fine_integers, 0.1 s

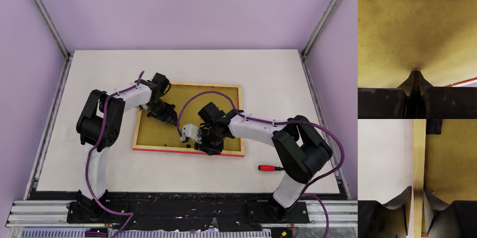R 227 -89 29, 2 35 -94, 100 -6 0, 18. L 349 45 24, 3 -32 -95, 84 -51 20, 0. Camera -178 16 968, 50 1 -86, 0 -100 -1
22667,-8895,2913,-20915,-19695,-3712,1756,34948,4465,2409,24898,13608,-1793,0

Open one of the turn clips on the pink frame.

21979,-12921,2277,-21537,-20093,-2694,3218,33856,5661,-272,25650,14008,-1814,0
